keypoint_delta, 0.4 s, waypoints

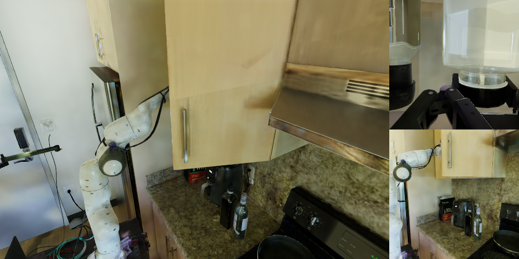R 204 248 1018, 76 21 61, -63 0 78, 53. Camera 1056, 0 42 91, 100 0 0

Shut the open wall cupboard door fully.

R501500500515501480482500520
